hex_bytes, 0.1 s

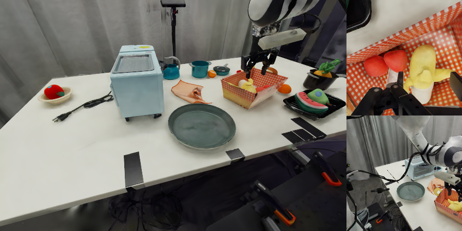R 360 257 604, 17 99 4, -98 17 -13, 67. Camera 387, -2 62 79, 100 3 0

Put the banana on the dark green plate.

7F682080580B7F2802416
